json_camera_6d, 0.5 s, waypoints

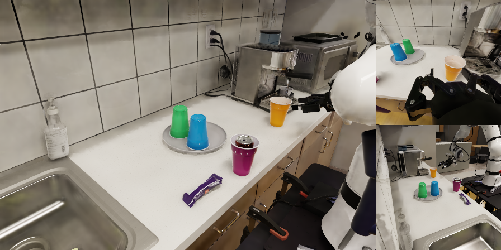R 436 -85 1029, -76 3 65, 59 -39 71, 86. Camera 654, 0 -89 -46
{"arm": {"position": [0.436, -0.085, 1.029], "rotation": [-0.269, -0.922, -0.280, 0.587, -0.387, 0.711], "gripper": 0.086}}

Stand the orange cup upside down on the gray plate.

{"arm": {"position": [0.453, -0.054, 1.074], "rotation": [-0.177, -0.936, -0.305, 0.669, -0.342, 0.660], "gripper": 0.087}}
